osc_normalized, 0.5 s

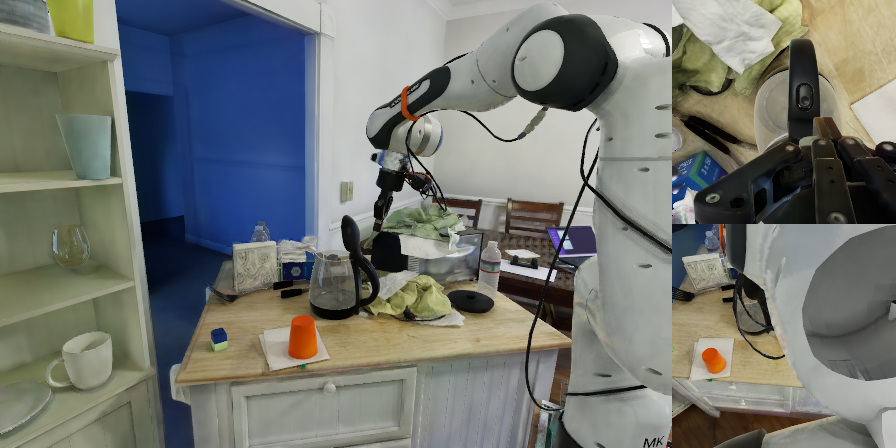R 532 -299 283, 20 5 -98, -24 97 0, 2. Camera 93 556 512, 55 -80 -23, -82 -57 2

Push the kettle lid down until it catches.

[0.200, 0.046, 0.063, -0.026, 0.132, 0.005, 0.96]
